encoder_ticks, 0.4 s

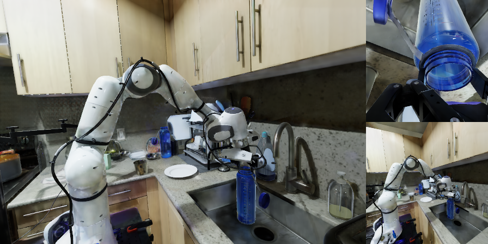R joints 1 22 -6 -113 32 154 -58, 697 -34 274, 38 19 -91, -42 91 1, 60. Camera 36 -669 632, 45 89 -11, 89 -46 -6
2061,2297,1983,761,2414,3799,1393,60

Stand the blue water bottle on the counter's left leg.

2074,2134,1968,622,2363,3785,1432,20
